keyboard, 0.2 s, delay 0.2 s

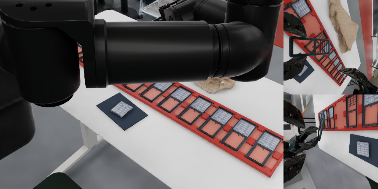R -58 546 840, -73 57 37, -54 -17 -82, 72. L -121 627 915, 75 65 -13, 6 -26 -96, 53. Camera 763, 0 67 74, 100 0 0

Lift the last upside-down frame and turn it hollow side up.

L> a6 r3 s5 k1 e6 l5 x14
